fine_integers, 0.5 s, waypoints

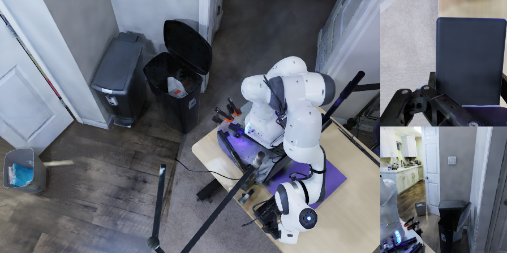R -385 308 69, 22 0 -98, -3 -100 -1, 76. Camera -367 740 1510, 35 -28 -89, -64 -77 -1
-38458,30829,6866,-31211,512,-3410,7617

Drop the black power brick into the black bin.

-40348,32156,30079,-31278,839,-2920,3525
